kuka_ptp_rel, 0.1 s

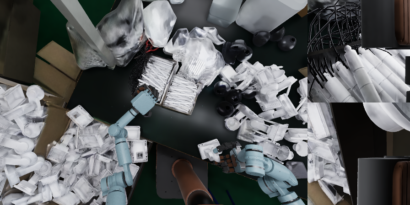R joints 149 -109 34 66 68 -127 -16, 271 -77 145, -1 97 -23, 77 15 62, 77, tips -71 -62 115, -97 -158 118, -68 -159 116, -14 -81 62, 5 -92 53. L joints -116 -81 -107 39 -102 -69 -21, 619 304 123, 50 34 -80, 81 -50 29, 23, tips -73 82 101, -71 113 107, -48 123 107, -12 82 61, 8 92 54. Camera 499 264 1082, 7 0 -100, 1 -100 0

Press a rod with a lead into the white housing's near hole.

R: GRIP(75.5)
L: PTP_REL {A1 -0.16, A2 -0.10, A3 -0.08, A4 -0.71, A5 -0.06, A6 -0.06, A7 0.66}
L: GRIP(26.1)
